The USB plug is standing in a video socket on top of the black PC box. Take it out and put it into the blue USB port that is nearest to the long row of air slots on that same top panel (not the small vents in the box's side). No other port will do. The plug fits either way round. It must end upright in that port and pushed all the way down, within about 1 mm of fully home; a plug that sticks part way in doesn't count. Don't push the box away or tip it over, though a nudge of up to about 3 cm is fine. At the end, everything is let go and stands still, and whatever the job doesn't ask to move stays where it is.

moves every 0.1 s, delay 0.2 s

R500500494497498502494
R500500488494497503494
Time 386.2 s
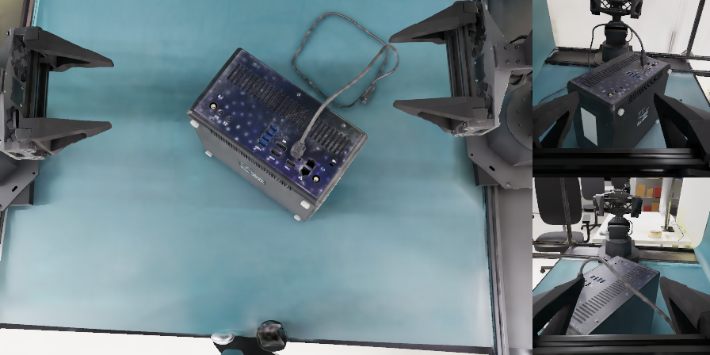C579 R536626308400498496496497600073 L454629301600508504504498400074

R500501483493495504490
R499503482492495503493
R497504483493496502489
R497504483493497501492
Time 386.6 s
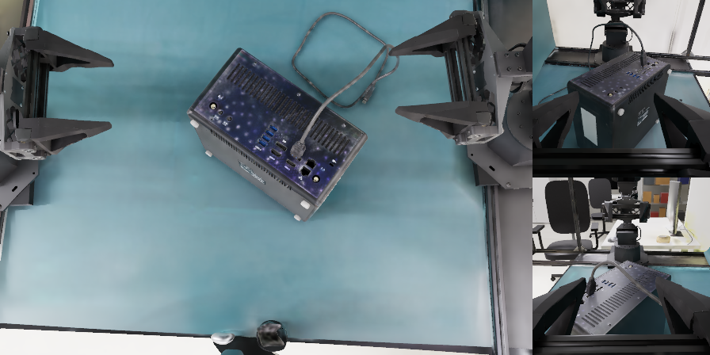C579 R536625304401493493493502600064 L454630301600508504504498400074

R496504483494497500489
R496505484494498499493
R495505485495499499489
R494504485495500499492
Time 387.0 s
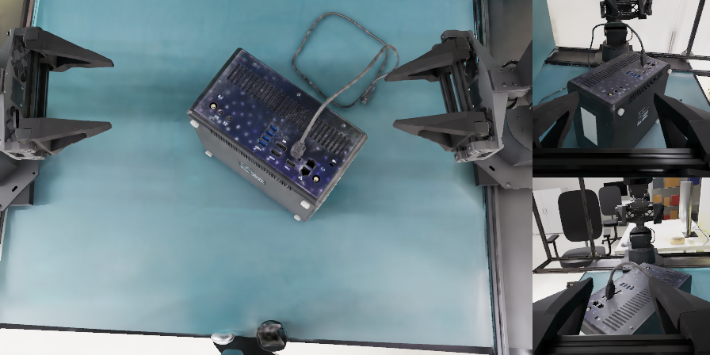C579 R535626298401490490489510599050 L454630301600508504504498400074

R493504485495501499500
R493503484496501498500
R492500485497502498500
R492500485498503498500
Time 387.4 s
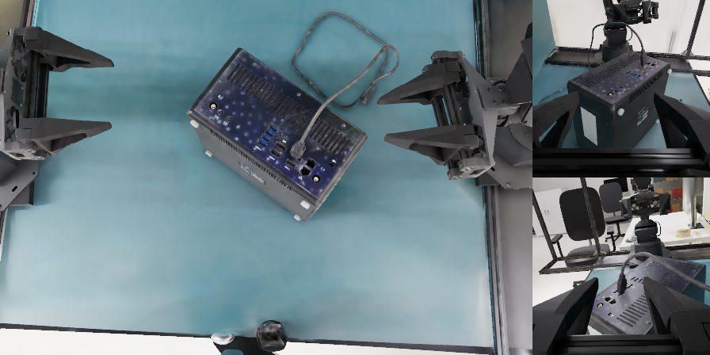C579 R533630294401492490489516598041 L454630301600508504504498400074

R491500486499504498500
R491500485499505498500
R490500486500506498500
R490501486500507497500
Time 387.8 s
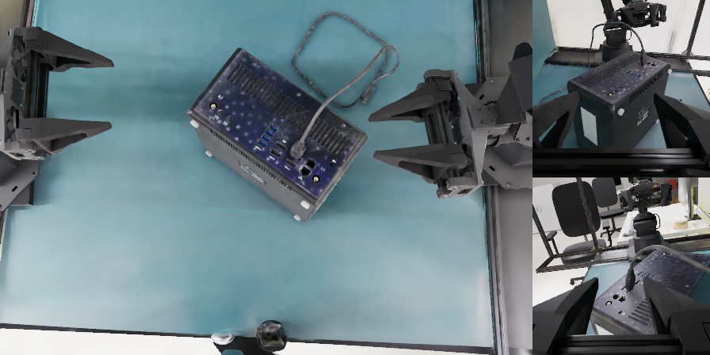C579 R530632289400496495494518598041 L454630301600508504504498400074

R490502487501509497500
R490502488501509497500
R490502488502510496500
R489502490502512496500
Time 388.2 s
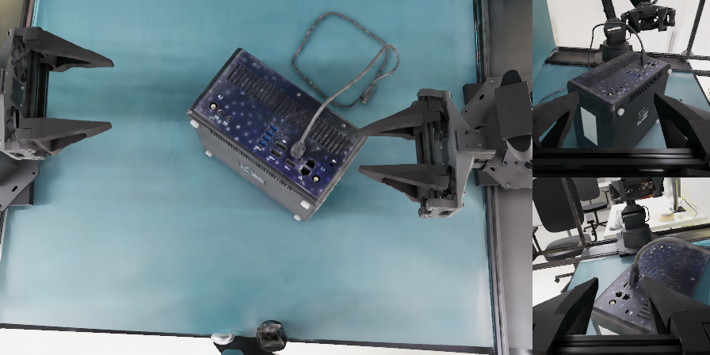C579 R527634285400501505505516599041 L454630301600508504504498400074

R489502490502513496500
R489502491502514496500
R488502492503515495500
R488503494502516495500
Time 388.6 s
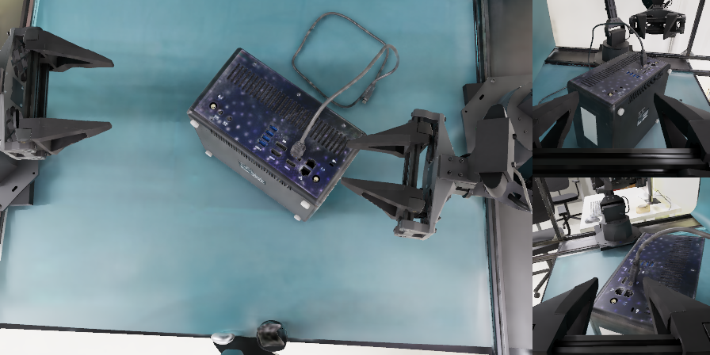C579 R523638283402508520521512597041 L454630301600508504504498400074

R489503496501516495500
R491501497501514496500
R493499498500512497500
R495497497499507499500
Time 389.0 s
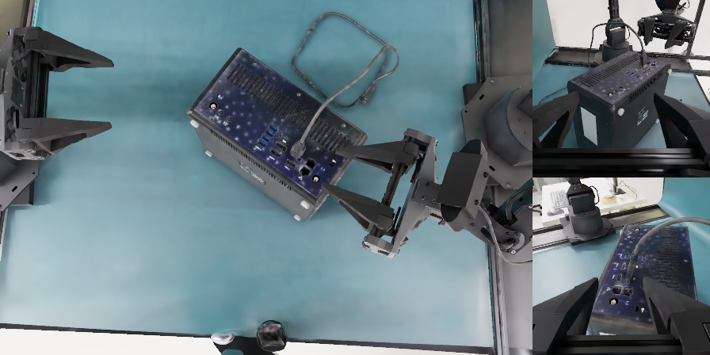C579 R519641282410515540541505591041 L454630301600508504504498400074

R496496499499507499500
R495496500499508498500
R493497502499510498500
R493497503499510498500
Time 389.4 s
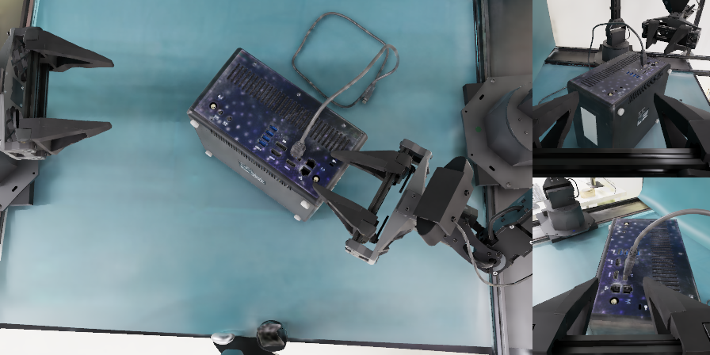C579 R517643282416519550552502586041 L454630301600508504504498400074

R495495502499506500500
R497493501
R498492500
R498492500
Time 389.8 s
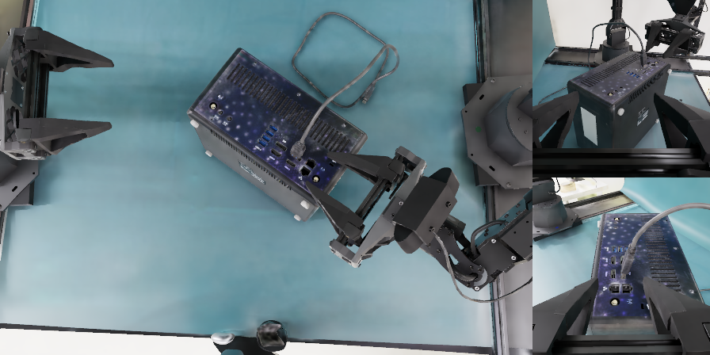C579 R516644283421521558559500580041 L454630301600508504504498400074

R499492500
R499493500
R499494500
R500495500
R500496500
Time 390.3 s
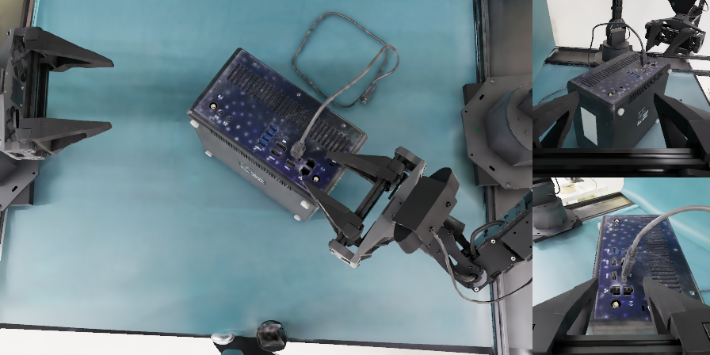C579 R515644283421521558560501580041 L454630301600508504504498400074

hold
hold
hold
hold
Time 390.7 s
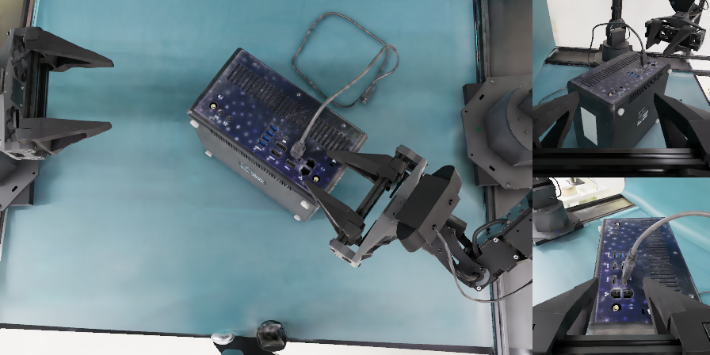C579 R515643283421521558560502580041 L454630301600508504504498400074

R494503505498500497495
R489505510497500495495
R488506513496501494500
R491506510496501495500
R492505506497500496494
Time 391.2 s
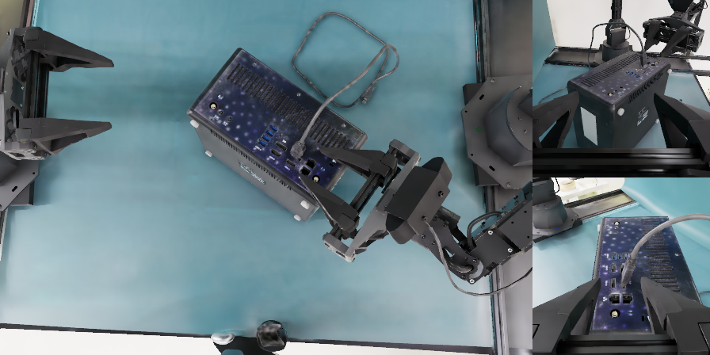C579 R513643285422524558560501580037 L454630301600508504504498400074

R493504504497500497494
R493503504497500497500
R493504504497500497500
R494503503
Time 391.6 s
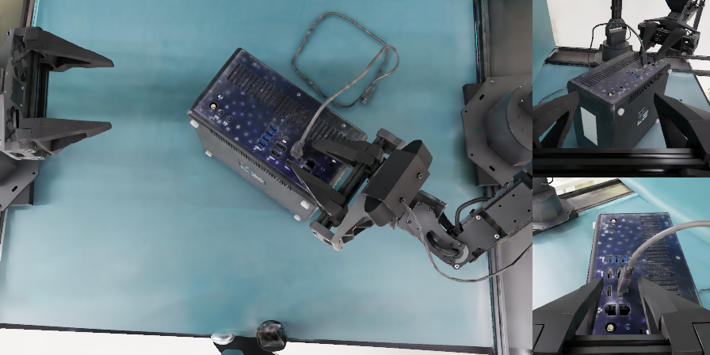C579 R510645288423530557560501580032 L454630301600508504504498400074

R495503502498500498495
R496503502498500498495
R497502501498500499493
R498501500499500499495
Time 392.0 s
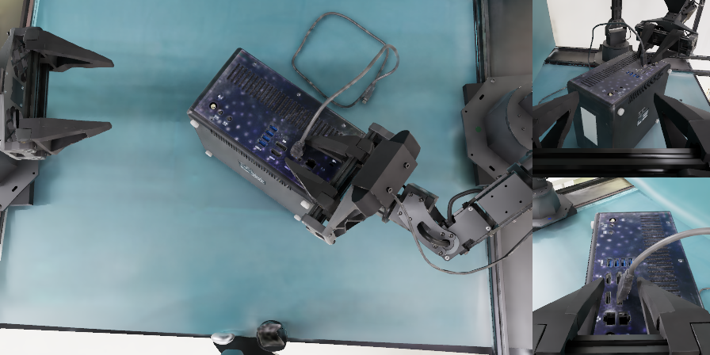C579 R508646290424533556560501580029 L454630301600508504504498400074

hold
hold
R500502499
R500502499
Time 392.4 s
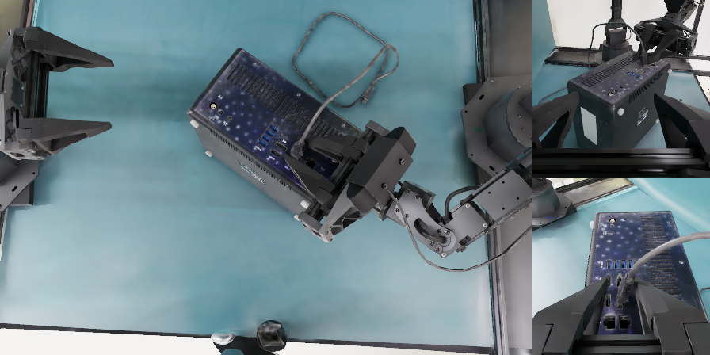C579 R508646290425534556560501580023 L454630301600508504504498400074

R500502500500500500477
R500501499500500500477
R500501499500500500491
R500501499500500500494
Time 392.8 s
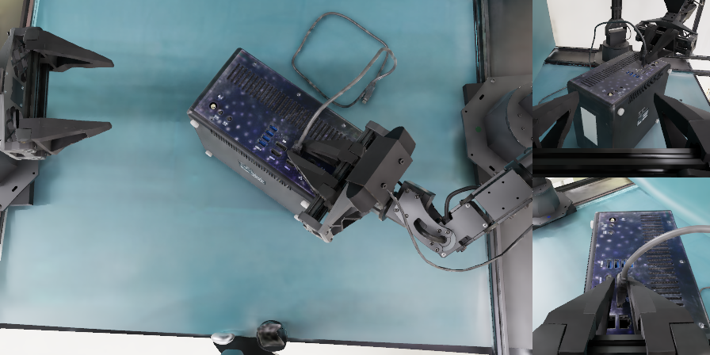C579 R508646290425534556560502580009 L454630301600508504504498400074

R500501500500500500494
R500501500500500500494
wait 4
R500496500
R500491500
R500487501
R500483501
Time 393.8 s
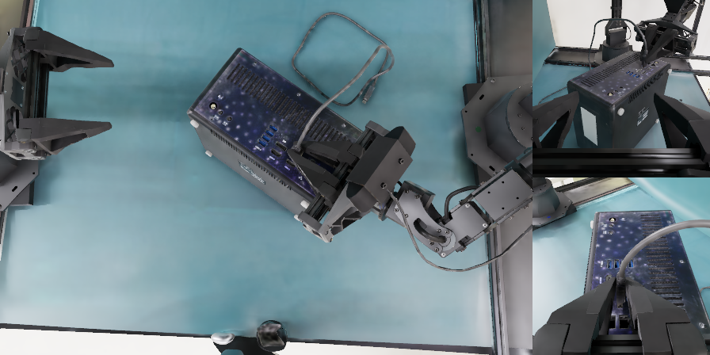C579 R508646290425534556560502580007 L454630301600508504504498400074

R497483505499500503495
R495484508498500504495
R490488515497500507495
R486491520497499509495
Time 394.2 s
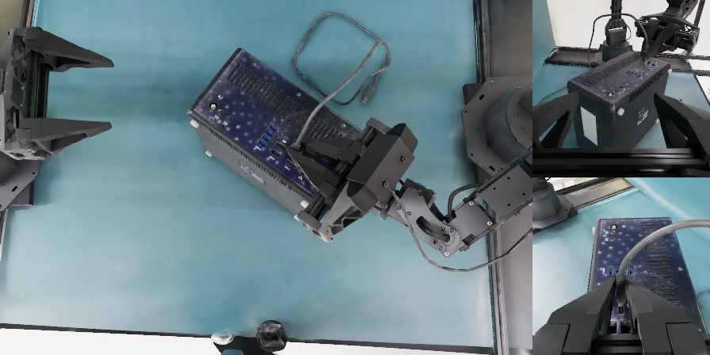C579 R507642290424534556560502580007 L454630301600508504504498400074

R487497521498499508495
R490502519499499506495
R493502513499499505495
R496505509500500503495
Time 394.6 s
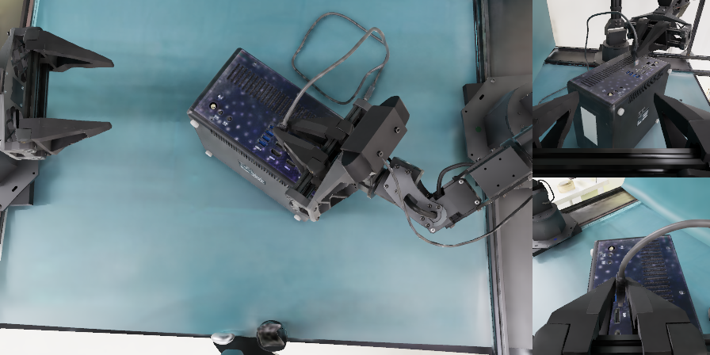C579 R502640297421528555559510580007 L454630301600508504504498400074

R497508507500500502495
R498511506
R500508505
R501509503
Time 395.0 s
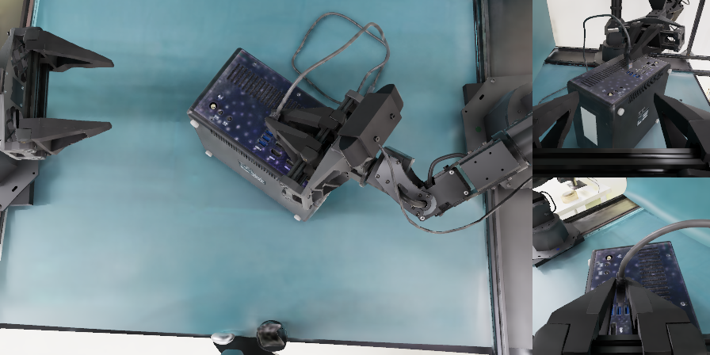C579 R500641300420525554559515580007 L454630301600508504504498400074

R501510502
R502511501
R502509502
R502506502
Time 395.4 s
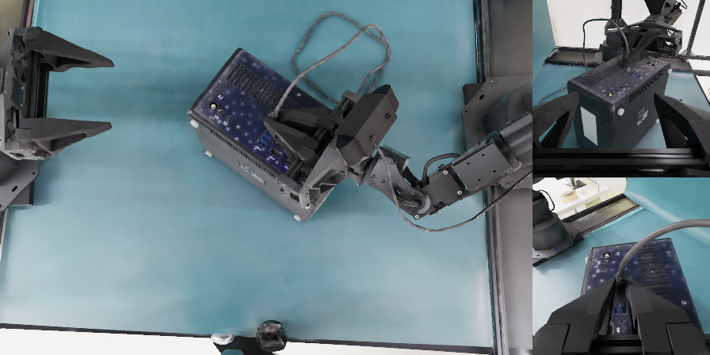C579 R500644300420524555559515580007 L454630301600508504504498400074

R502505502
R502505502
R502505502
R502505502
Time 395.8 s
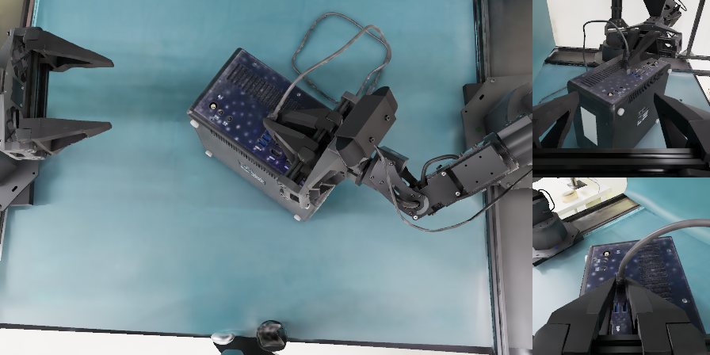C579 R500644300420524554558515580007 L454630301600508504504498400074

R502505502
R502504502
R502504501
R502503502
R504503505
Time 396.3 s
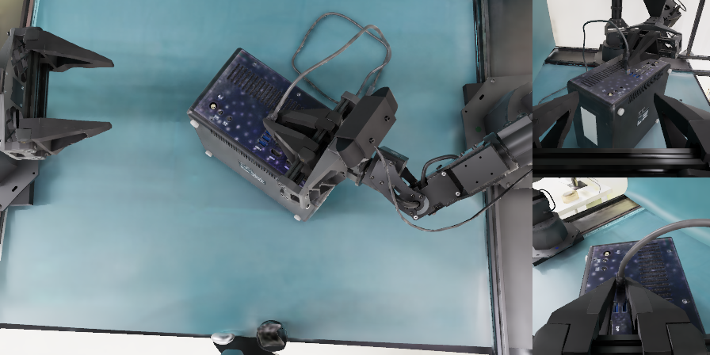C579 R500644300419523554558514580007 L454630301600508504504498400074

R506504507
R506504506
R506503503
R506504501
R507503500
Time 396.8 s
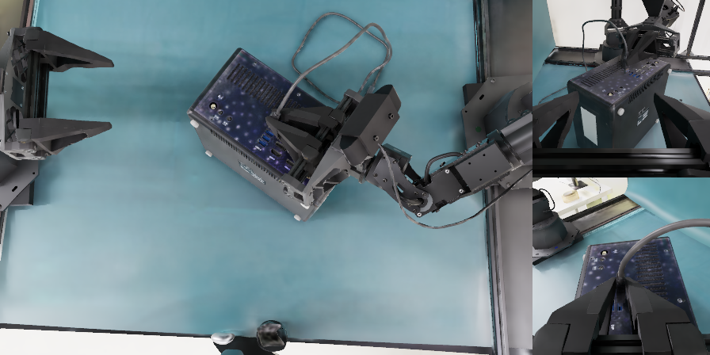C579 R500644301419523554557514581007 L454630301600508504504498400074

R506504499
R504504499
R501505498501501496495
R498506497502501493495
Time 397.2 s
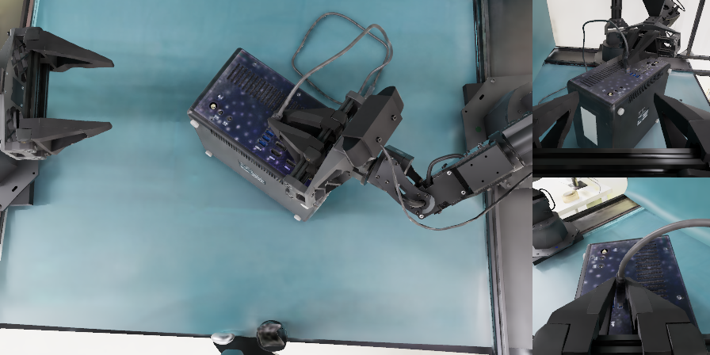C579 R501644300419523554558514580007 L454630301600508504504498400074

R498506498502501493495
R496503498501501492495
R495503498501500489495
R495503499500501491495
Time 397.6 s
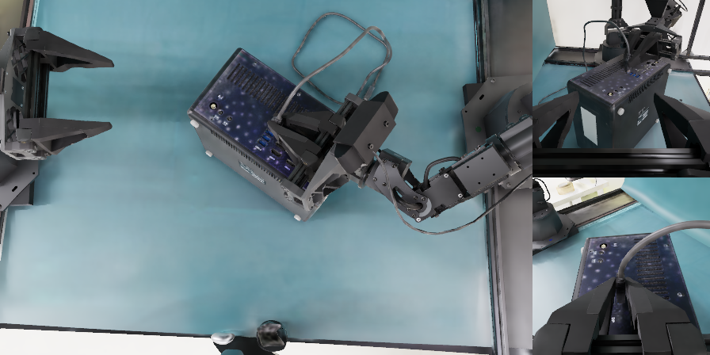C579 R501646300421527555559508580007 L454630301600508504504498400074

R497503499499501496495
R498501499
R498501499
R498500499
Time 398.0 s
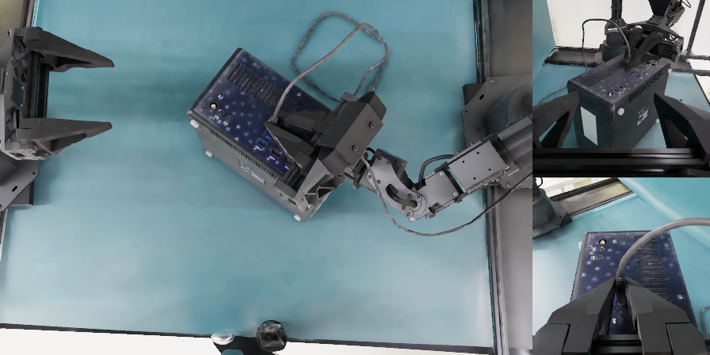C579 R500646300424532556560502580007 L454630301600508504504498400074

R498500499
R498499499
R498499499
R499504499499500499495
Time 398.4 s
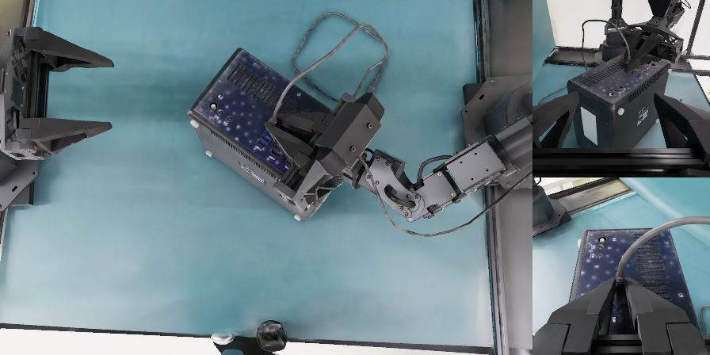C579 R500647300424533556560502580007 L454630301600508504504498400074

R501509499499500498495
R501512499499500497495
R501511499499500497495
R502514500499500496495
R503516500499500496495
R504519499499500495495
R505521499499500495495
R505523499499500494495
R505523499499500494495
R505523499499500494495
R505523499499500494495
R505523499499500494495
R505523500499500494495
R505523500499500494495
R505523499499500494495
R505523500499500494495
R503510500499500498495
R500497500499500501495
R500498500499500500514
R500500500499500500513
R500499500500500500528
R500497500501500500519
R505493497500500501517
R510491493500500501509
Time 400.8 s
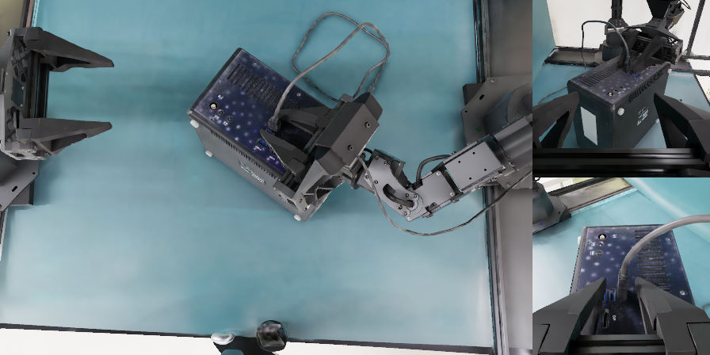C579 R500648300424534556560502580031 L454630301600508504504498400074

R519484487500499501505
R524480482
R524479482
R516485488
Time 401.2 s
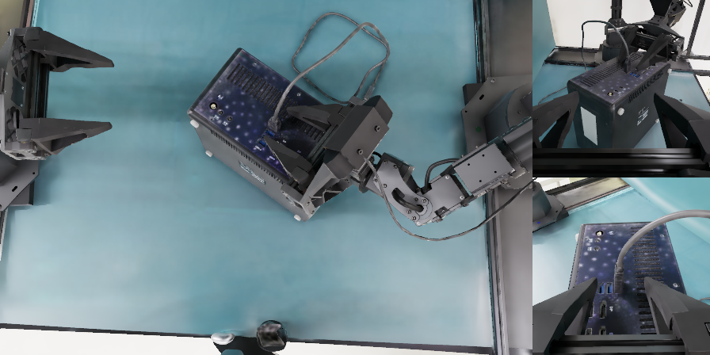C579 R504646298425535556561502579044 L454630301600508504504498400074

R520481486
R526473482
R521477484
R510484489
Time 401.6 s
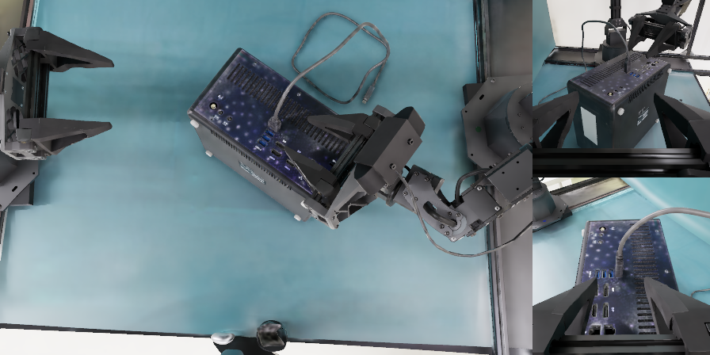C579 R511641293425535556561501580044 L454630301600508504504498400074

R502490496
R500491498
R499490498
R499491497
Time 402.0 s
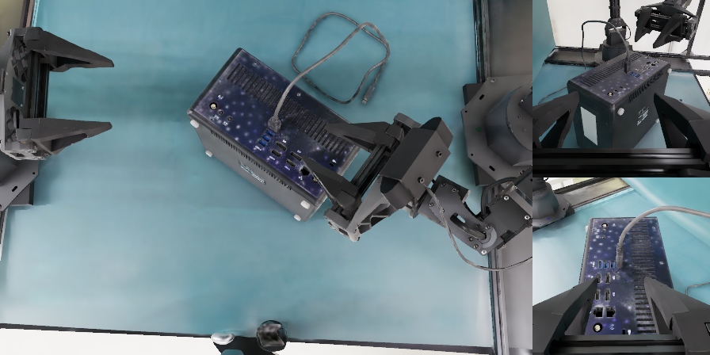C579 R515639290425535556560501580044 L454630301600508504504498400074

R500493498
R500496499
R500497498
R500498498
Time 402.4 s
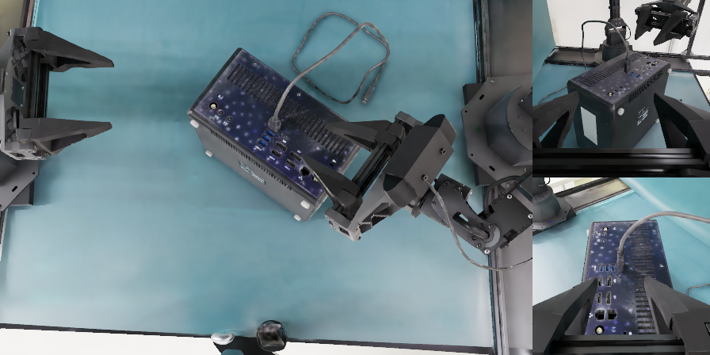C579 R514637290424534556560502580044 L454630301600508504504498400074

hold
hold
hold
hold
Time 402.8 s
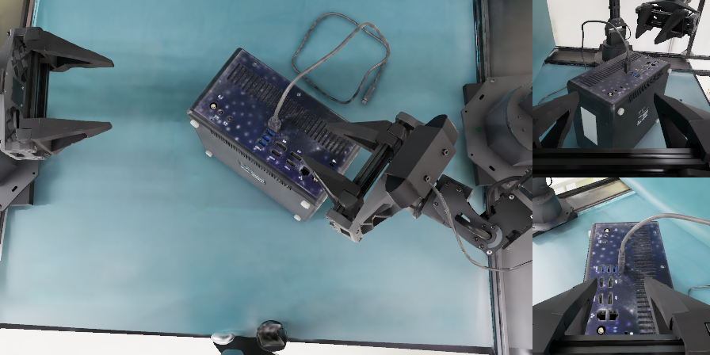C579 R514636290424534555560503580044 L454630301600508504504498400074

hold
hold
hold
hold
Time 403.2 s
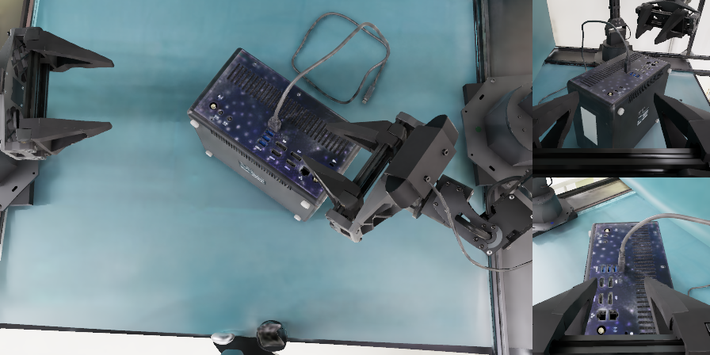C579 R514636290424534555560503580044 L454630301600508504504498400074

hold
hold
hold
hold
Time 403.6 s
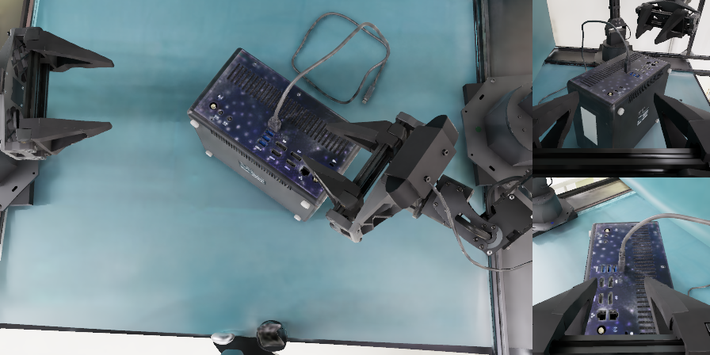C579 R514636289424534555560503580044 L454630301600508504504498400074

hold
hold
hold
hold
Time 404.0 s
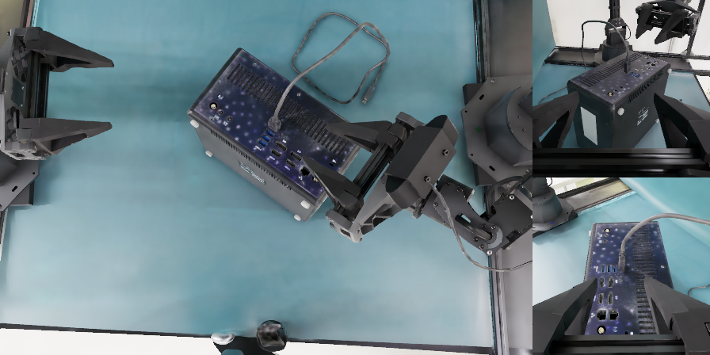C579 R514636289424534555560503580044 L454630301600508504504498400074

done
